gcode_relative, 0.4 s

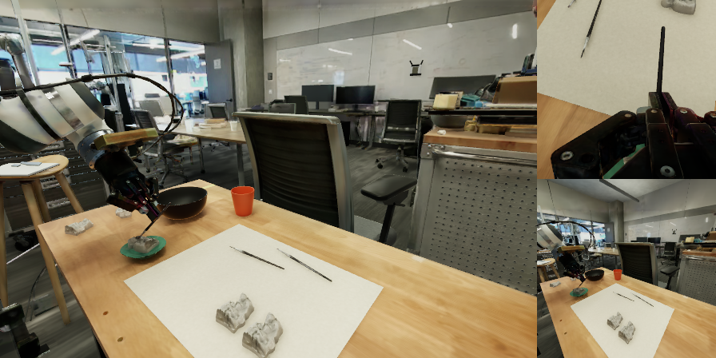R 473 106 125, 21 -65 -73, -95 -31 0, 4. Camera 240 -468 387, 70 64 -31, 67 -74 -2

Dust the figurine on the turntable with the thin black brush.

G91 G1 X1.4 Y-8.9 Z-0.4 A0.4 B-0.1 C-1.6 S0.3
